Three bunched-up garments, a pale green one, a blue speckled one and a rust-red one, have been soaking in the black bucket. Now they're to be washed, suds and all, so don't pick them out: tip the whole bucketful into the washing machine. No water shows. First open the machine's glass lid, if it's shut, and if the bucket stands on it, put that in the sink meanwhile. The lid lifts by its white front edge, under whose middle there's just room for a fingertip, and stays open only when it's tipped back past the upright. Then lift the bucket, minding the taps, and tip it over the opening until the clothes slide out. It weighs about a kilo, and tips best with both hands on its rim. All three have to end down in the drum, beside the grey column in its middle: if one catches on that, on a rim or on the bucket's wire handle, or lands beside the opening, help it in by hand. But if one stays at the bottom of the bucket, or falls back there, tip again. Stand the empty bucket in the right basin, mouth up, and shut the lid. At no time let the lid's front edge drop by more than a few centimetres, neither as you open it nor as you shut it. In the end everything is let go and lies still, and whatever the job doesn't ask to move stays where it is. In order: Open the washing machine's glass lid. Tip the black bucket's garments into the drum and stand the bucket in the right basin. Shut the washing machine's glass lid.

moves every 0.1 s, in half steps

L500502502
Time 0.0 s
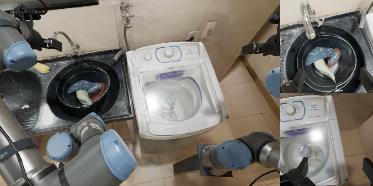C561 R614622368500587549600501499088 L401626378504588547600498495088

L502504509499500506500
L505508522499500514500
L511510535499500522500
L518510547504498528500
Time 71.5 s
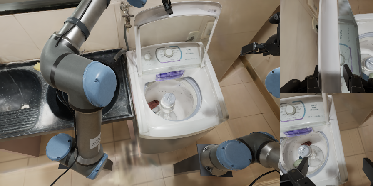C561 R614622368500587549600501499088 L538622443543585530517525405041

L504494470504500501500
L505494466504500501500
L505494466506500501500
L505494466
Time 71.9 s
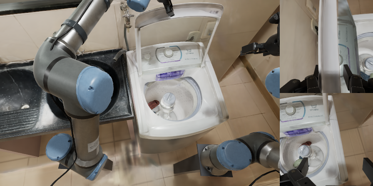C561 R614622368500587549600501499088 L539621437542585532517528405041

L505494468504500501500
L505494468504500501500
L505494466506500501500
L505496477
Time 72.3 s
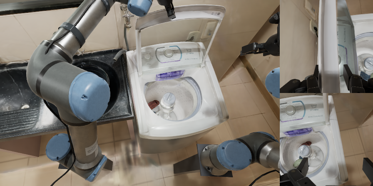C561 R614622368500587549600501499088 L539620431542584535516531406041

L505498479
L505500477504500501500
L505498466
L505498466506500501500
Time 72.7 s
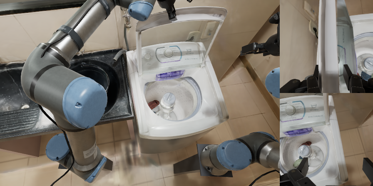C561 R614622368500587549600501499088 L540620427542583537516533407041

L505498466
L505498466506500501500
L505498466
L505498466506500501500
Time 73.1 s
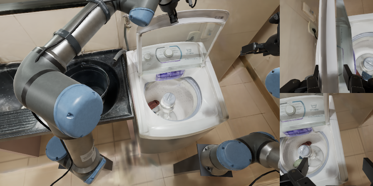C561 R614622368500587549600501499088 L541619421541582539516536408041

L503500478
L503502478
L503502476504500501500
L505502466
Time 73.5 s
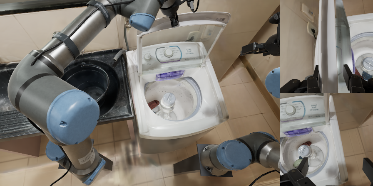C561 R614622368500587549600501499088 L542619416541581541516538409041

L505502466506500501500
L505502468
L505502468506500501500
L505502468
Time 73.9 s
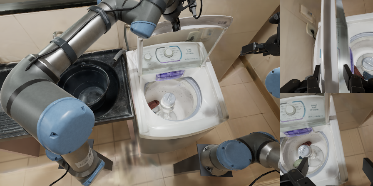C561 R614622368500587549600501499088 L543620411540580544515541410041

L505502466506500501500
L503500478
L503502478
L503504476504500501500
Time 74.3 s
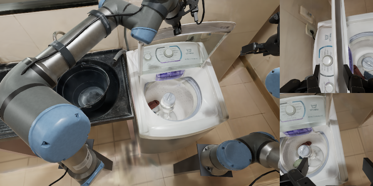C561 R614622368500587549600501499088 L544620406540580545515543411041

L505506466
L505506468506500501500
L505506468
L505506468506500501500
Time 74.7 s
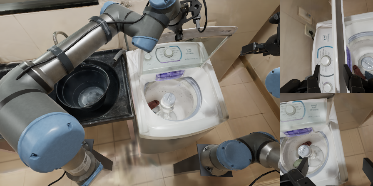C561 R614622368500587549600501499088 L545621400540579548515546412041

L505504468
L505504468506500501500
L502502480
L502504480506500501500
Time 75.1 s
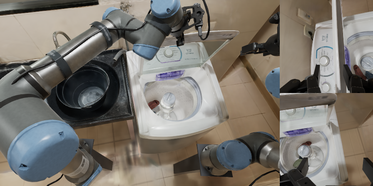C561 R614622368500587549600501499087 L546622395539577550514548414041

L503504478506500499500
L505506468508500500500
L505504468508498502500
L505504468508498502500
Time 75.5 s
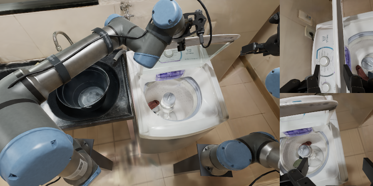C561 R614622368500587549600501499088 L547623390539575554514552416041

L505504468508500502500
L505504468508500502500
L504504470508500502500
L504508470508500502540
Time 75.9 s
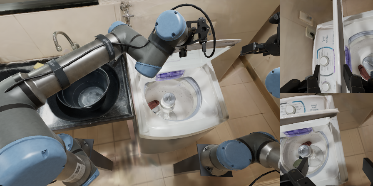C561 R614622368500587549600501499088 L548624384538573557514556419041

L506512473508500500540
L508514473508500502540
L508514475508500502534
L506514473508500502521
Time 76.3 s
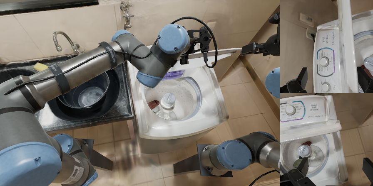C561 R614622368500587549600501499088 L549626379537570560513560421084

L506516473508500500508
L506514473508498500500
L506510481506500501500
L504512480506500501500
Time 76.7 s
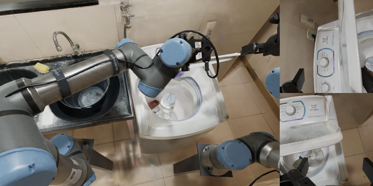C561 R614622368500587549600501499088 L551629375537568564513564424088

L505516479
L504520472504498501500
L504518474504498501500
L504518474506500501500
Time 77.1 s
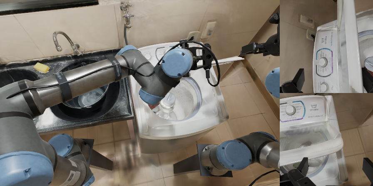C561 R614622368500587549600501499087 L551632370537566566513566426088

L504518474
L504518474504500501500
L504518474506498501500
L501512484
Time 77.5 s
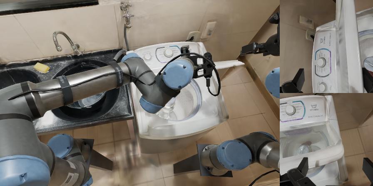C561 R614622368500587549600501499088 L552635365536564567513568428088

L503514484
L503516484502500500500
L503522476504500501500
L503522476
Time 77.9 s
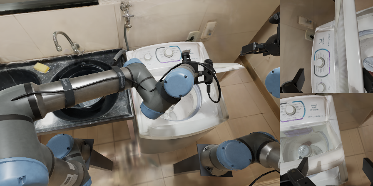C561 R614622368500587549600501499088 L553638362536563569512570429088

L503522476506500501500
L503522476
L503522476506500501500
L503522476
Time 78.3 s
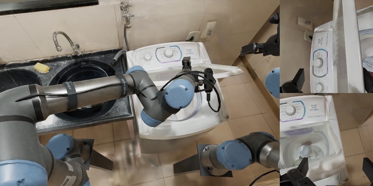C561 R614622368500587549600501499088 L554641357536561570512572431088

L501514486
L501514486504500501500
L503516484
L503524478506500501500
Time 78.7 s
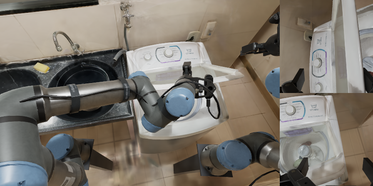C561 R614622368500587549600501499088 L554644354536560572511573433088

L502524480506498501500
L503524478
L502524480504498501500
L503524478504500501500
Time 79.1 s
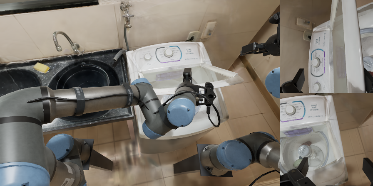C561 R614622368500587549600501499087 L555649350535558573511575435088

L503524478506500501500
L502524480
L502524482506500501500
L502524482
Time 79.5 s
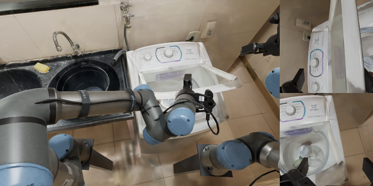C561 R614622368500587549600501499088 L556653346535556575511577437088

L504526480506500501500
L502526480
L502526480506498501500
L502526482
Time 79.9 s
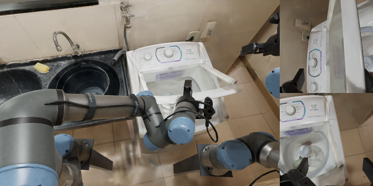C561 R614622368500587549600501499088 L556658342534554577510579440088

L504526482506500501500
L504526482
L502526482506500501500
L501528484
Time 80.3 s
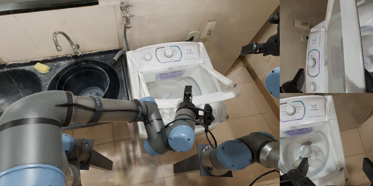C561 R614622368500587549600501499088 L557663339534552578510581442088

L501528484506500499500
L501528484
L501528484506500501500
L501528484
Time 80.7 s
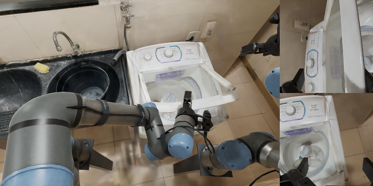C561 R614622368500587549600501499088 L557668336534550580509583444088

L501526484506498501500
L501526486
L501528486506500501500
L503530486
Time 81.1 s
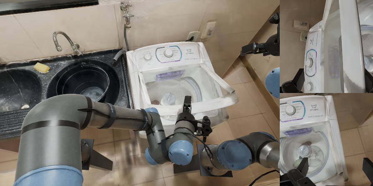C561 R614622368500587549600501499088 L558673333534548581509584447088

L503530486506500501500
L501530488
L501528488506500499500
L501528488506500501500
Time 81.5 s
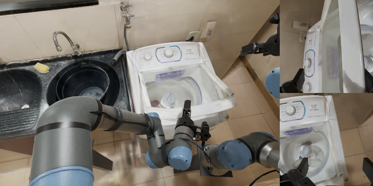C561 R614622368500587549600501499088 L558678330534545582509586449088

L501528486506500501500
L501530488504498501500
L500528490504500501500
L500530490506500501500
